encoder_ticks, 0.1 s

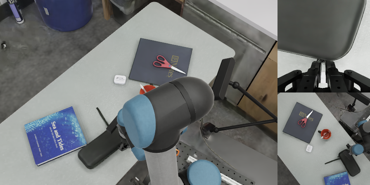R joints -211 -72 150 -169 -90 -27, 337 -47 34, 1 0 -100, -7 -100 0, 7. Camera 51 342 1304, 26 -43 -86, -85 -52 0
-356,1226,3758,131,1027,1740,7

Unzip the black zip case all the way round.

-340,1228,3756,137,1029,1781,0
